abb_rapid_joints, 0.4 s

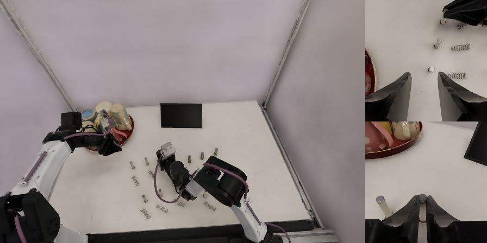R joints 49 125 52 75 20 1, 392 64 81, 87 50 3, 50 -87 -2, 10. L joints 4 90 77 -41 49 46, 371 220 194, 39 -74 -55, -88 -48 2, 37. Camera -105 -46 859, 66 -1 -75, -5 -100 -3
T_ROB_R: MoveAbsJ [49.1,125.1,51.6,74.6,19.8,1.4], vmax, fine, tool0;
T_ROB_R: g_MoveTo 10.3;
T_ROB_L: MoveAbsJ [3.9,89.9,76.6,-40.9,49.3,46.3], vmax, fine, tool0;
T_ROB_L: g_MoveTo 36.5;

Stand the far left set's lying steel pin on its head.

T_ROB_R: MoveAbsJ [49.0,129.5,51.2,79.1,19.6,0.1], vmax, fine, tool0;
T_ROB_R: g_MoveTo 0.0;
T_ROB_L: g_MoveTo 36.8;
